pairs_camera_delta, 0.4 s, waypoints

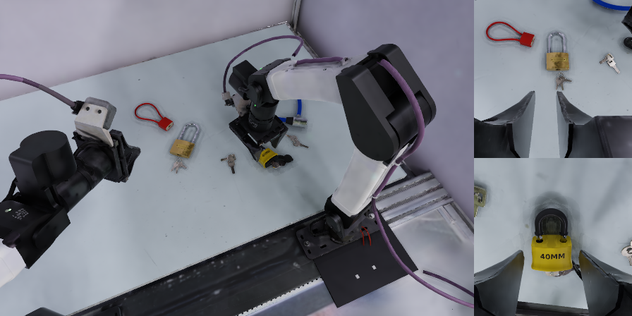R 71 -23 787, -7 42 91, 78 -55 31, 59. L -220 -20 606, 29 -58 76, 95 25 -18, 21. Camera 700, -1 -51 -86

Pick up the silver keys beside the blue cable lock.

R: position x=+21 y=-34 z=-31 rotation rx=+0.3 ry=-4.2 rz=-2.9 grip=-19 | L: position x=+0 y=+0 z=+0 rotation rx=+0.0 ry=+0.0 rz=-0.1 grip=+1
